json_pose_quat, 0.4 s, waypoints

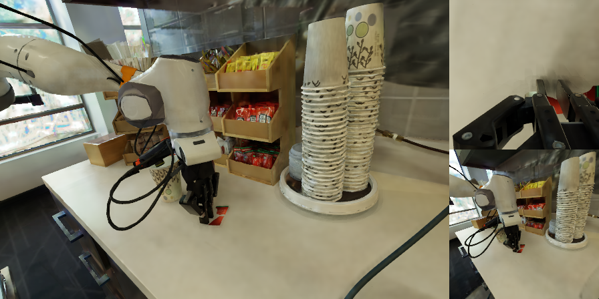R 458 -180 6, -2 0 -100, 95 30 -2, 19. Camera 202 -516 338, 66 64 -38, 66 -74 -12
{"arm": {"position": [0.458, -0.180, 0.006], "rotation": [0.007, -0.592, -0.806, 0.008], "gripper": 0.019}}

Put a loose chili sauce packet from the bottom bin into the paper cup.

{"arm": {"position": [0.404, -0.191, 0.003], "rotation": [0.002, -0.646, -0.764, 0.001]}}
